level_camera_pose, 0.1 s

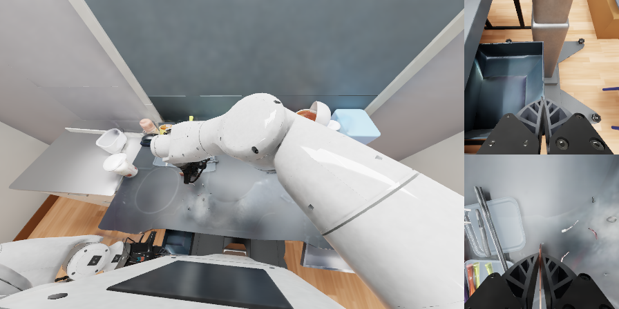R -211 578 260, 2 100 6, -8 6 -100, 2. L -306 668 -63, 50 87 -4, -8 0 -100, 2. Camera 630, -4 84 53, 100 5 0
R447645315502600506492506400002 L423667234550587496492500400002

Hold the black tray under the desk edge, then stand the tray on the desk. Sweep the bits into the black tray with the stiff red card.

R447646315502600505492505400003 L423667234550587496492500400000
